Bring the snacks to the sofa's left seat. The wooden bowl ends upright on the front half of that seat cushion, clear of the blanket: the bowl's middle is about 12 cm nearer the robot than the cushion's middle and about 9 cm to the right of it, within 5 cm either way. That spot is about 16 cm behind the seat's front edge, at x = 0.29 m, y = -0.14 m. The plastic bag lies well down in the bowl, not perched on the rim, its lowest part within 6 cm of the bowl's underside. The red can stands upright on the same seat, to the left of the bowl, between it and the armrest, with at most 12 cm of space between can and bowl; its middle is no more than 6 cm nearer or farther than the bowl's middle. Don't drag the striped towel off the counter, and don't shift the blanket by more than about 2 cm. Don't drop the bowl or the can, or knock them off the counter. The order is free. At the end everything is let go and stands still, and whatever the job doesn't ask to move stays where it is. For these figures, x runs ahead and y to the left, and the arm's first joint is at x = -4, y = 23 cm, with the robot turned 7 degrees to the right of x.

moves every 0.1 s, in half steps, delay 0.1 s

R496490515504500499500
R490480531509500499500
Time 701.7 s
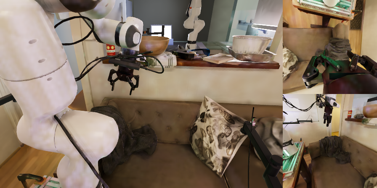C526 R471588430479597485403481516088e452483332

R480460564519498497500
R471444589525498495500
R459424619534498494500
R453412635539500493500
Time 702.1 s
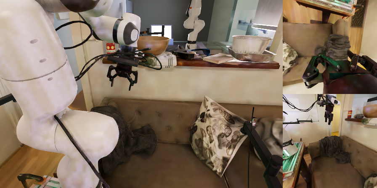C526 R469584439481598493402482512088e451483333

R448408648543500493500
R448408656544500494500
R449414660544500494500
R451420663544500494500
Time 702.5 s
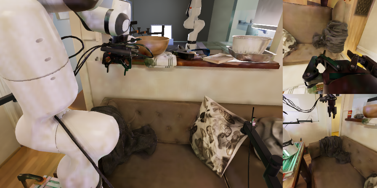C526 R462570459486598515401485506088e450483334

R451428668543500495500
R450432673543500495500
R450436676543500495500
R449438679543500495500
